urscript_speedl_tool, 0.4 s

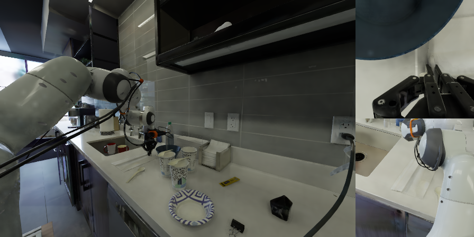R -207 350 907, -1 100 0, -69 -1 -72, 9. Camera 364, 0 10 100, 100 0 0

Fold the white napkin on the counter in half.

speedl(in_tool([-0.003, 0.037, -0.153, 0.62, -0.04, 0.00]), a=5)
rq_move(255)
